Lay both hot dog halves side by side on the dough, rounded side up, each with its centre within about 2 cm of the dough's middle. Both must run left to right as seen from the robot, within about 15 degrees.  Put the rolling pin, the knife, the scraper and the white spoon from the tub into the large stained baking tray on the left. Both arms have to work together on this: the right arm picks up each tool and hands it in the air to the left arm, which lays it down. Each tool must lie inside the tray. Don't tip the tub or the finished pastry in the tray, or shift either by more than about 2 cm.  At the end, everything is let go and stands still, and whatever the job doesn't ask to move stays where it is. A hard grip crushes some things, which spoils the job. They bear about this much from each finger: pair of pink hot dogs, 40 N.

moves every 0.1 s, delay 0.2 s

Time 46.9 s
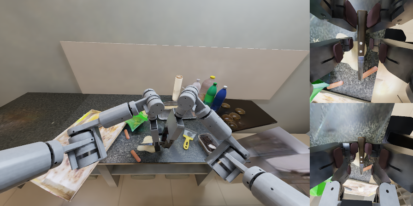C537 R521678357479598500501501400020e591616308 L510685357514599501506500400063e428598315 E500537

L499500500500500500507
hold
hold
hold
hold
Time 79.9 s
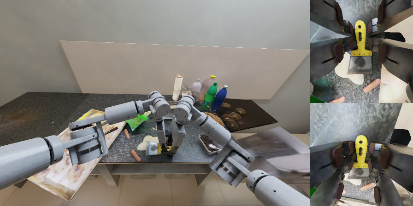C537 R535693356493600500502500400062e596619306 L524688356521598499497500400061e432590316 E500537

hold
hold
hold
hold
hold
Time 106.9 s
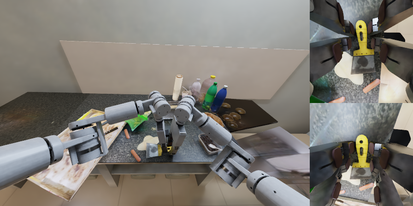C537 R535693356492600500503500400056e597620306 L525688356521598499497500400072e432590316 E500537

hold
hold
L500501500500500500506
hold
hold
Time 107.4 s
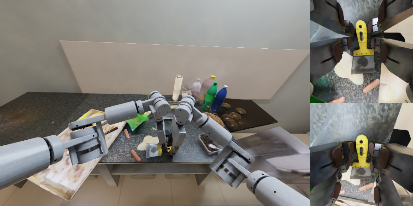C537 R535693356492600500503500400056e597620306 L525688356521598499497500400073e432590316 E500537

hold
hold
hold
hold
hold
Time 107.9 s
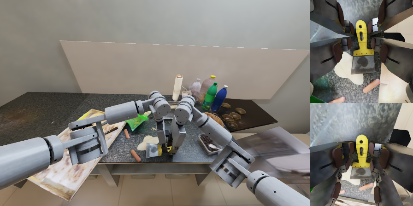C537 R535693356492600500503500400056e597620306 L525688356521598499497500400075e432590316 E500537

L500500500500500500505
hold
hold
hold
hold
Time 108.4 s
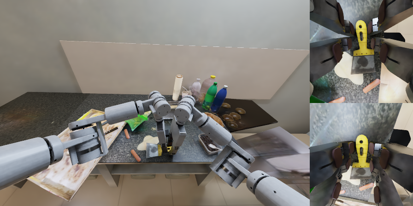C537 R535693356492600500503500400056e597620306 L525688356521598499497500400076e432590316 E500537

L500501500500500500505
hold
hold
hold
hold
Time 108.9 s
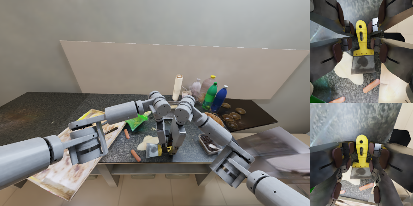C537 R535693356492600500503500400056e597620306 L525688356521598499497500400077e432590316 E500537

L501501500500500500505
hold
hold
hold
hold
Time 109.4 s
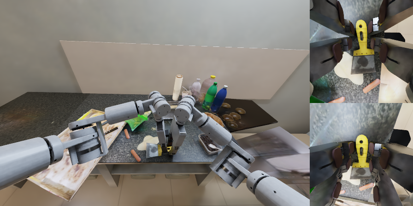C537 R535693356492600500503500400056e597620306 L524688356521598499497499400077e432590316 E500537

hold
hold
hold
L500500500500500500506
hold
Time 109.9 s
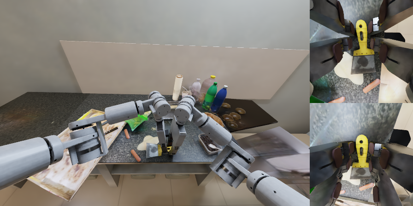C537 R535693356492600500503500400056e597620306 L524688356521598499497499400078e432590316 E500537

hold
hold
hold
L499501500500500500505
hold
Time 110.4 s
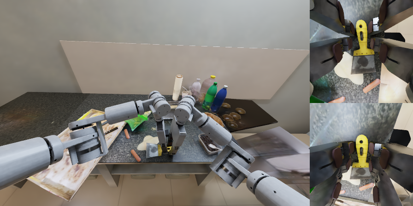C537 R535693356492600500503500400056e597620306 L524688356521598499497499400078e432590316 E500537

hold
R500502499500500500493
R500504499500500500493
R500505500500500500487
R500503500500500500487
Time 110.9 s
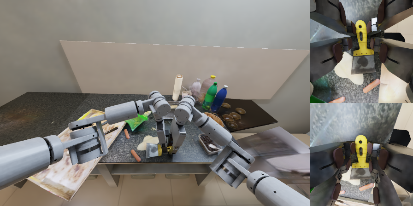C537 R535693356492600500503500400049e597620306 L525688356521598499497500400077e432590316 E500537

R503503500500500500496
R502501499500500500490 L500501500500500500506
hold
hold
hold
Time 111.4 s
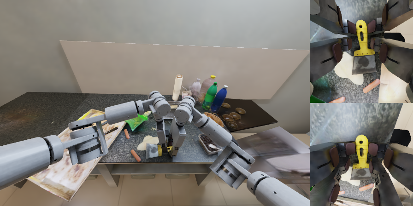C537 R535694355492600500503501400025e597621305 L525688356521598499497500400074e432590316 E500537

R500501500500500500506
hold
R500500500
R500500500500500500500
L500500500500500500505
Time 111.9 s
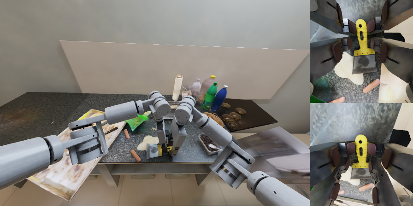C537 R535693355493600500504501400025e597620305 L525688356521598499497500400073e432590316 E500537

hold
hold
hold
hold
L500501500500500500505
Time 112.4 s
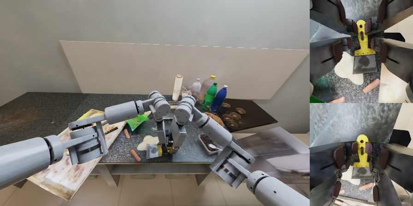C537 R535692356492600501504501400024e597620306 L525688356521598499497500400072e432590316 E500537

hold
hold
hold
hold
L500500500500500500506
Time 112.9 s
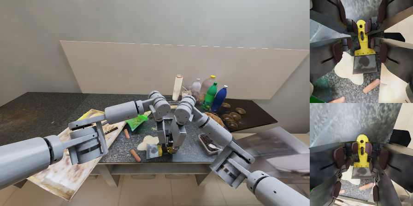C537 R535692356492600501504501400024e597620306 L525688356521598499497500400071e432590316 E500537

hold
hold
hold
hold
hold
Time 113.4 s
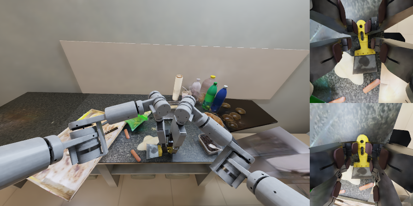C537 R535692356492600501504501400024e597620306 L525688356521598499497500400072e432590316 E500537

hold
hold
hold
hold
hold
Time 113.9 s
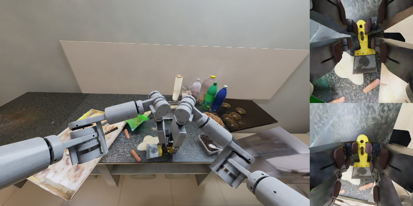C537 R535692356492600501504501400024e597620306 L525688356521598499497500400073e432590316 E500537

hold
hold
L500501500500500500505
hold
hold
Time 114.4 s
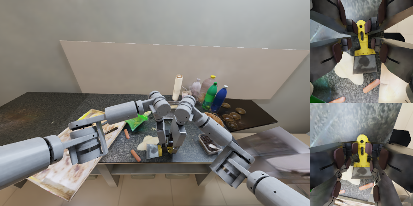C537 R535692356492600501504501400024e597620306 L525688356521598499497500400072e432590316 E500537

hold
hold
L500501500500500500506
hold
hold
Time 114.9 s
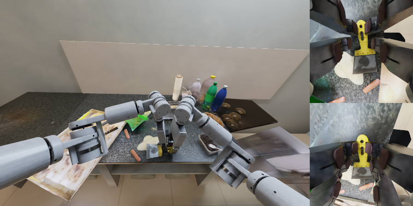C537 R535692356492600501504501400024e597620306 L525688356521598499497500400073e432590316 E500537

hold
hold
hold
hold
hold
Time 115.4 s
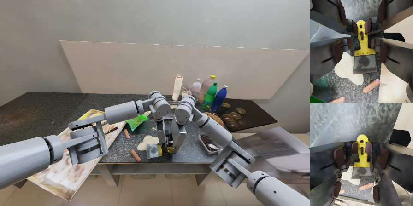C537 R535692356492600501504501400024e597620306 L525688356521598499497500400075e432590316 E500537

L500500500500500500506
hold
hold
hold
hold
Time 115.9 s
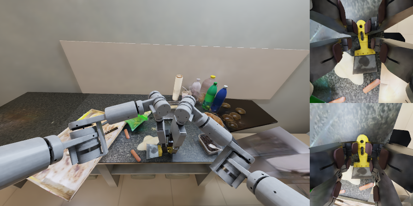C537 R535692356492600501504501400024e597620306 L525688356521598499497500400077e432590316 E500537

hold
hold
hold
L500501500500500500505
hold
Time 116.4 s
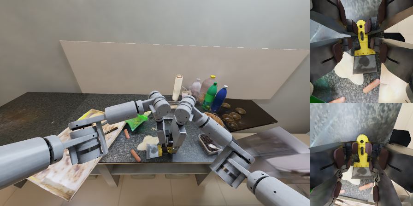C537 R535692356492600501504501400024e597620306 L525688356521598499497500400078e432590316 E500537

hold
hold
hold
L500501500500500500506
hold
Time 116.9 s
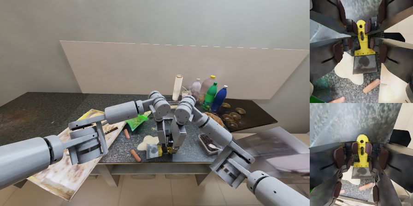C537 R535692356492600501504501400024e597620306 L525688356521598499497500400078e432590316 E500537

hold
hold
hold
L500500500500500500505
hold
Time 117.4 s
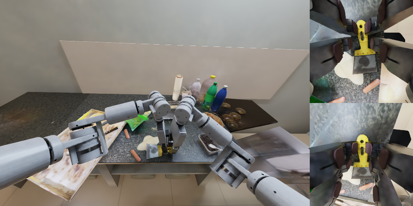C537 R535692356492600501504501400024e597620306 L525688356521598499497500400078e432590316 E500537

hold
hold
hold
hold
hold
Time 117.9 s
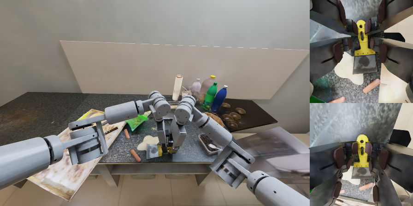C537 R535692356492600501504501400024e597620306 L525688356521598499497500400077e432590316 E500537

hold
L499501500500500500506
hold
hold
L500501500500500500505
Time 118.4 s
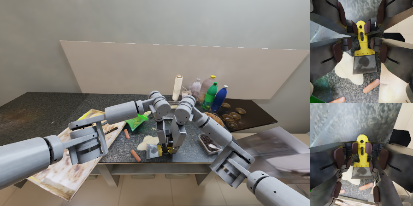C537 R535692356492600501504501400024e597620306 L525687356521598499496500400074e432590316 E500537

hold
hold
hold
hold
L500501500500500500505
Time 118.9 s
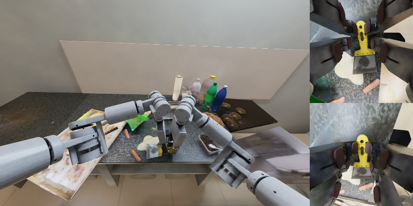C537 R535692356492600501504501400024e597620306 L525687356521598499496500400072e432590316 E500537

hold
hold
hold
hold
L500500500500500500505
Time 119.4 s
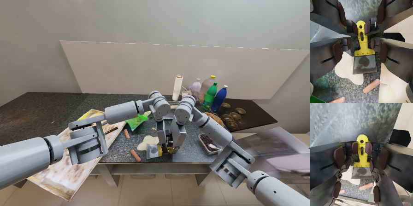C537 R535692356492600501504501400024e597620306 L525687356521598499496500400071e432590316 E500537

hold
hold
L500501500500500500505
hold
hold
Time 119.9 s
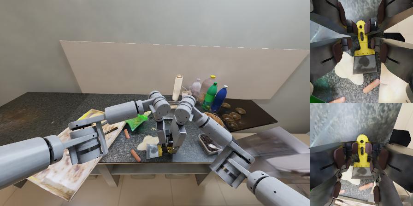C537 R535692356492600501504501400024e597620306 L525687356521598499497500400072e432590316 E500537

hold
hold
L500500500500500500505
hold
hold
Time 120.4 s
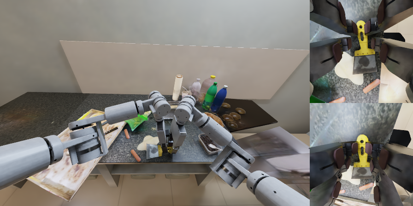C537 R535692356492600501504501400024e597620306 L525687356521598499497500400072e432590316 E500537

hold
hold
L500501500500500500506
hold
hold
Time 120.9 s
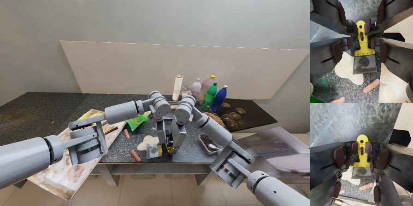C537 R535692356492600501504501400024e597620306 L525687356521598499497500400073e432590316 E500537

hold
hold
hold
hold
hold
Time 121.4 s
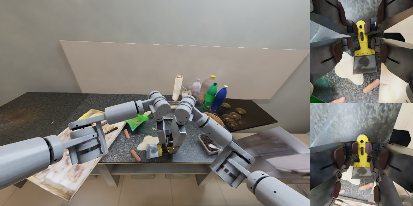C537 R535692356492600501504501400024e597620306 L525687356521598499497500400075e432590316 E500537

L500500500500500500505
hold
hold
R500495500500499500529 L498501499500499500528
R500489500500498500529 L496501498500499500526
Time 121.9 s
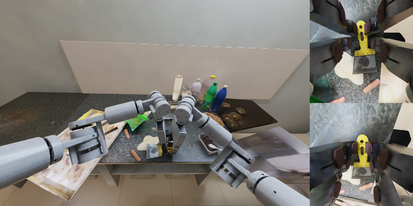C537 R535692356492600501504501400024e596620306 L525687356521598499497500400076e431591316 E500537

R492491499500498500511 L489501496500498499510
R484494498500497499500 L484501495500496498500e481534496
R480499496500497499500 L482502495501496498500e482538493
R479503495500497500500 L486502492500496498500
R487508497 L488502494
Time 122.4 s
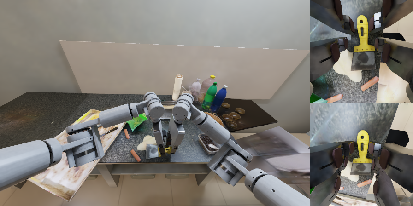C537 R530689354493600500508501400054e593618307 L520687354524597501502500400102e425598316 E500537

R496511499 L492501497500498499500
R500510499 L496501499e500513494
R500507499 L498501500e505511494
R500504500 L501501498
hold
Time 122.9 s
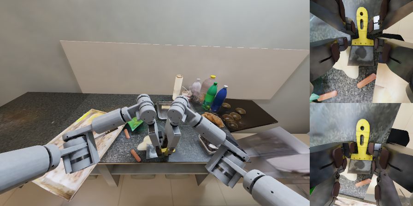C537 R526693353493600500510501400054e590618306 L514688353524597502506501400101e420606314 E500537

hold
hold
R500502499500500500493
R500504498500500500493
R500504499500500500487
R500503500500500500487
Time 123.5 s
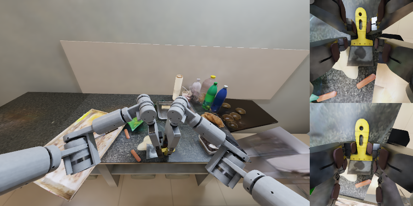C537 R526693353493600500510501400047e590619306 L515688353524597502506500400101e420607314 E500537

R500502500500500500494
hold
hold
hold
R500500500
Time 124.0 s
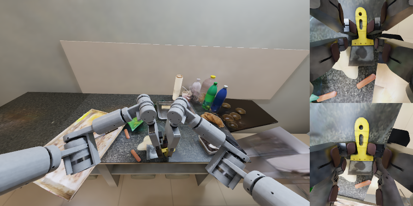C537 R526694353493600500510501401026e590619306 L515688353524597502506500400101e420607314 E500537

R500500500
hold
hold
hold
hold
